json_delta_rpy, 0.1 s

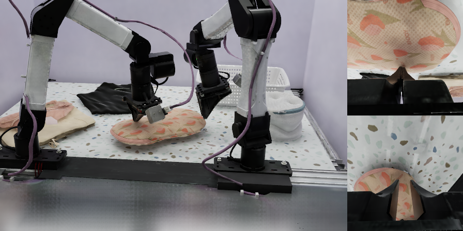R 234 -180 77, 5 -25 -97, -98 -21 0, 26. L 194 36 68, 14 0 -99, -66 74 -10, 0. Camera -948 -181 547, 92 8 -37, 9 -100 1

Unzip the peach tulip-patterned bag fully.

{"right": {"position": {"x": 0.0, "y": -0.4, "z": 0.0}, "rotation": {"roll": -0.1, "pitch": -0.1, "yaw": 0.2}, "grip": 0.32}}
